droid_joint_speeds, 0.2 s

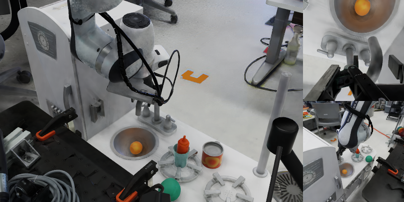R joints 6 63 10 -100 7 179 -23, 637 195 143, 23 21 -95, -43 90 9, 52. Camera 20 -437 809, 58 55 -60, 69 -72 0

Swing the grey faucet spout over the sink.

[-0.21, 0.00, 0.08, 0.00, -0.22, -0.09, -0.42, 0.41]
